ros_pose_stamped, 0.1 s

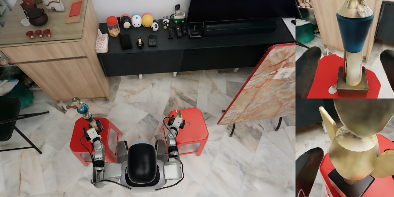R 383 -245 142, 84 -41 -35, -44 -90 1, 72. L 316 360 215, 87 47 -17, 47 -88 -4, 73. Camera -100 -35 1316, 49 1 -87, -2 -100 -2
right_pose: {position: {x: 0.3834, y: -0.2450, z: 0.1422}, orientation: {x: 0.801, y: -0.182, z: 0.554, w: 0.132}}
right_gripper: {position: 0.0721}
left_pose: {position: {x: 0.3157, y: 0.3599, z: 0.2151}, orientation: {x: -0.746, y: -0.173, z: -0.620, w: 0.172}}
left_gripper: {position: 0.0726}

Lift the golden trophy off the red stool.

right_pose: {position: {x: 0.3874, y: -0.2491, z: 0.1402}, orientation: {x: 0.801, y: -0.184, z: 0.554, w: 0.129}}
right_gripper: {position: 0.0730}
left_pose: {position: {x: 0.3185, y: 0.3531, z: 0.2258}, orientation: {x: -0.734, y: -0.176, z: -0.637, w: 0.156}}
left_gripper: {position: 0.0727}
